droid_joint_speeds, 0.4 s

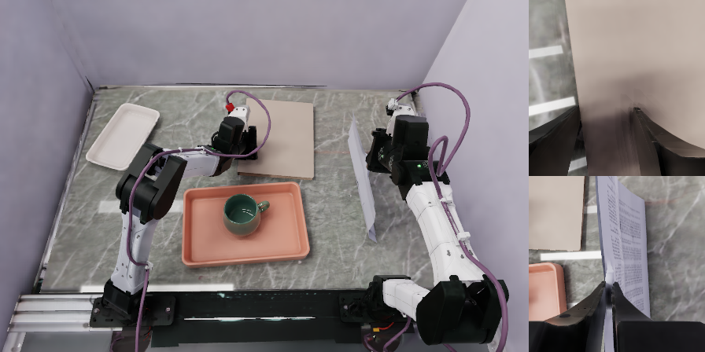R joints 1 65 58 -31 -3 7, 326 -287 221, 78 6 -62, -3 -99 -12, 8. L joints -30 127 78 15 -6 -20, 494 29 32, 77 -32 -56, -23 -95 22, 55. Camera -190 6 966, 52 -3 -85, -2 -100 2

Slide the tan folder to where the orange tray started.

[-0.01, 0.00, 0.00, 0.00, -0.01, -0.01, 1.00, 0.00, 0.00, 0.00, 0.00, 0.00, 0.00, 0.37]
